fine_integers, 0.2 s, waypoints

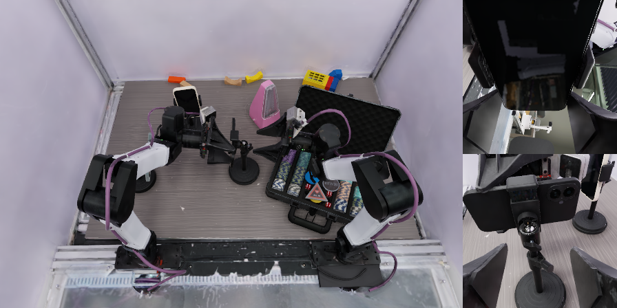R 300 -50 209, 18 98 10, 98 -17 -6, 70. L 259 42 210, -8 -99 -11, -2 -11 99, 71. Camera -175 18 965, 50 2 -87, -1 -100 -3
29978,-4967,20927,-12791,-10038,-13506,6966,25937,4215,21001,16817,-739,-519,7123

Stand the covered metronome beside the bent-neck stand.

29977,-4918,20871,-12813,-10060,-13459,6996,26137,4279,21035,16886,-694,-410,3034
